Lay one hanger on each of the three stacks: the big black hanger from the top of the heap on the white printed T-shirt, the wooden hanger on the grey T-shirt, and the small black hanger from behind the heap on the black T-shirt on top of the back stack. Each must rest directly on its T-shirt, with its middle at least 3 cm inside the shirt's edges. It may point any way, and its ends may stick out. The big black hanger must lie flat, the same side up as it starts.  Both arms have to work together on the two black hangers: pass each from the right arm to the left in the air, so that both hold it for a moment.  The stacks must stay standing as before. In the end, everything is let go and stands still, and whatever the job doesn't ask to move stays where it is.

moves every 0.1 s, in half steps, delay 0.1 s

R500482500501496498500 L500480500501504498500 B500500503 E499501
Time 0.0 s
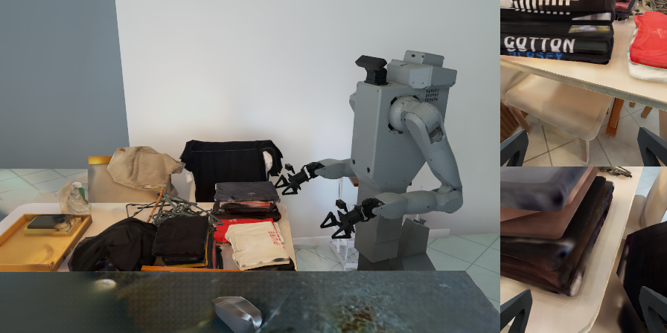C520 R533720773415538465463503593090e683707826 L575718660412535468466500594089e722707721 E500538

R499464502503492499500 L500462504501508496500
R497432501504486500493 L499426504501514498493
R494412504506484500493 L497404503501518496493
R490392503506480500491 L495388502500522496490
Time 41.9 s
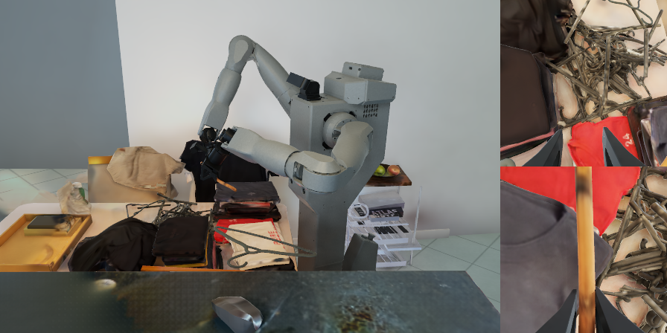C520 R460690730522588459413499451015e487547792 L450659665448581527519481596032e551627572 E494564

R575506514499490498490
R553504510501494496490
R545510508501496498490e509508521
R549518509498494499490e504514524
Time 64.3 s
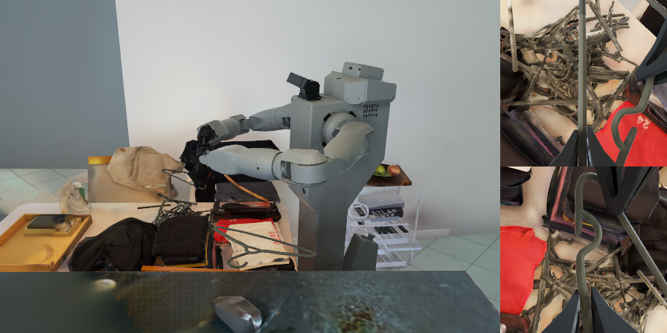C520 R444675694495574433406474478010e484655830 L442673674467577554572483567007e543623576 E494564

L498500499500500500494
L501498498
L501498498
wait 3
R502498501499498502522
R500498500499498502522
R500496500500500500518
L499496502
L499494502
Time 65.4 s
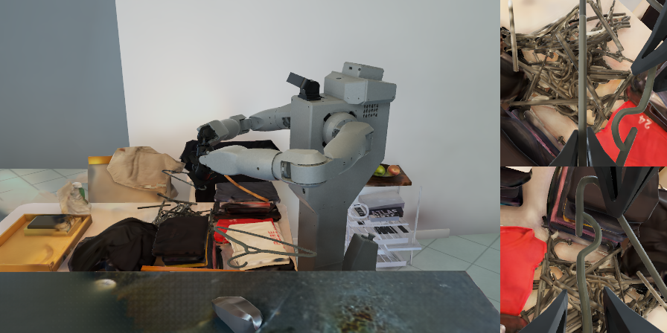C520 R444675694496574433406474477030e484655830 L441674674467578554572484567007e543623576 E494564

L499496502
hold
R502486509
R502474517
R502456533 L502498492
R496444547 L502498484
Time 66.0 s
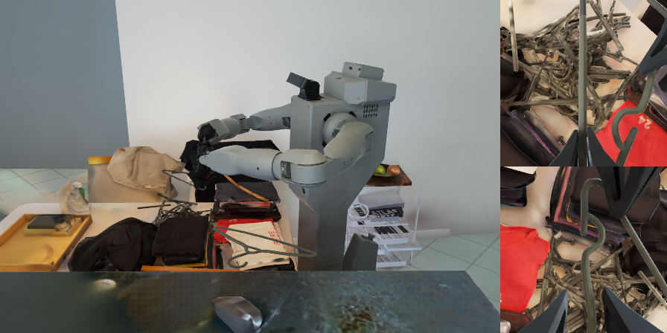C520 R446673695497574433406475477030e485653832 L441673674467578554572483567007e544623576 E494564

R496446561 L506500462500496500494
R494454569 L508504440499492502494
R497472551 L506502446499494502494e537512479
R495482544 L508502444499492502494e541516480
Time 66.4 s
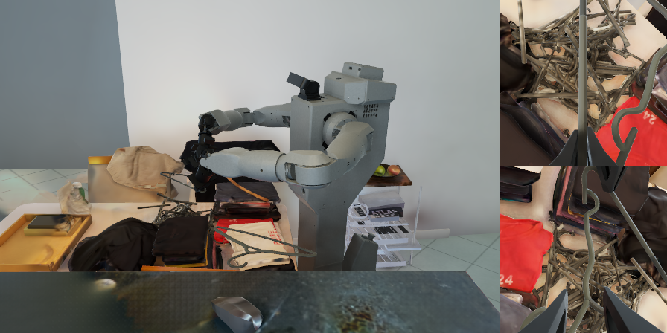C520 R445664706496574433406474478030e489646840 L442674667465577553570484570007e548624574 E494564

R498484541e524464533 L514508440500490500494
R500486548e529460539 L517510428498488499494
R492486537 L510506445498490499494
R494484523 L508504444500488500494
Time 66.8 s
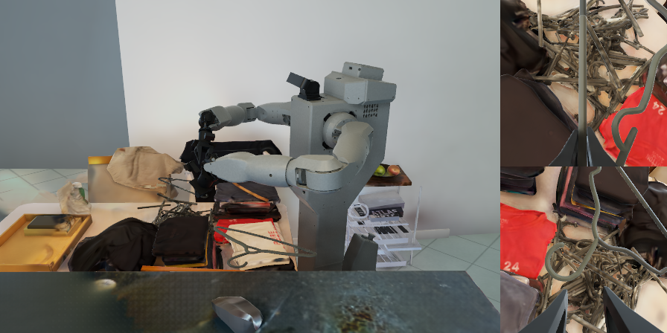C520 R444662714496575433406475478030e494641846 L444675656462577551566484574007e556626570 E494564

R502488517 L510506437500484500494
R503492521 L515508427500482500494e555518481
R499494520 L511506441500486500494e543516485
R497494510 L511512441498484499494
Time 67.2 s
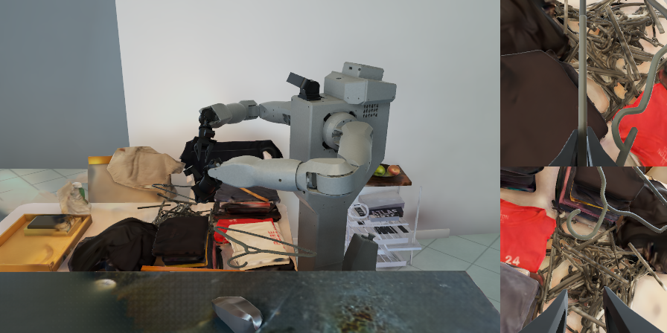C520 R444660718495574433406474478030e496638849 L445676644457577547558484580007e564628567 E494564

R499496502 L515514436498480499494
L518508432500478500494
L514506446500484500494
L509504440499484502494
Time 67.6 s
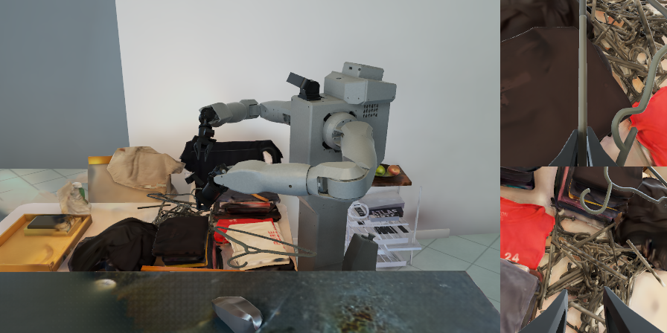C520 R444660719495574433406474478030e497638850 L448679633452578540547485587007e571629564 E494564

L510504437499482502494
L513508429500478500494
L510506447500484500494
L510512447500488500494
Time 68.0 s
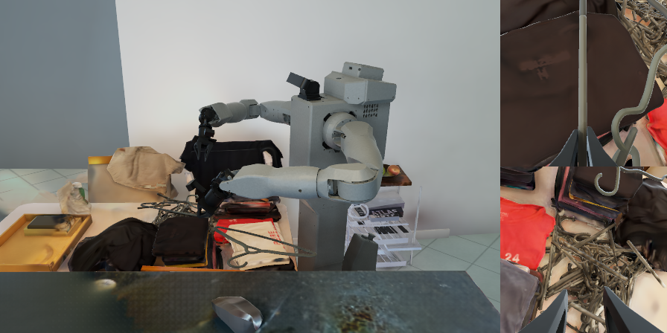C520 R444660719495574433406474478030e497638850 L449681620447578533536485592007e579630563 E494564

L508518444499488502494
L509522440499486502494
L509528449500488500494
L509530457498492499494
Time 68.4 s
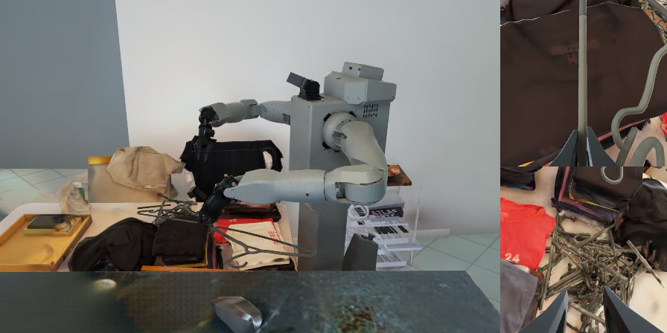C520 R444660719495574433406474478030e497638850 L451684612444577529529485594007e584631562 E494564

L505524472
L503518480
L502512484500498500494e508514502
L502510486e508514502
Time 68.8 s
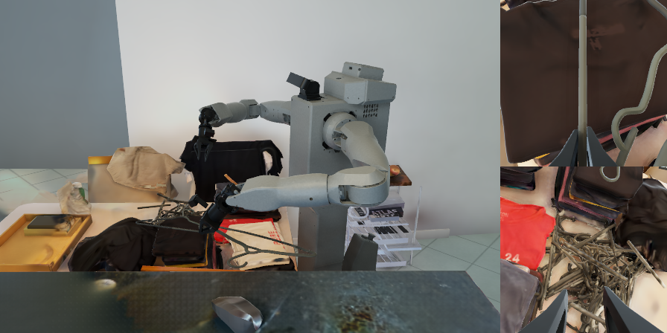C520 R444660719495574433406474478030e497638850 L452689606443578527527486595007e586632562 E494564

L507518489
L507522489
L503514488
L501510488
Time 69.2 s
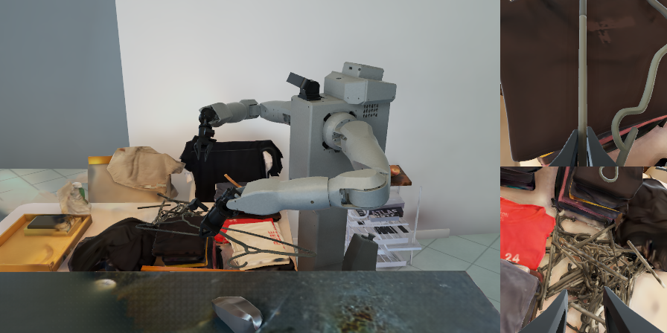C520 R444660719495574433406474478030e497638850 L452692604443578527526486596007e587634562 E494564

L502504492
L501502496
hold
hold
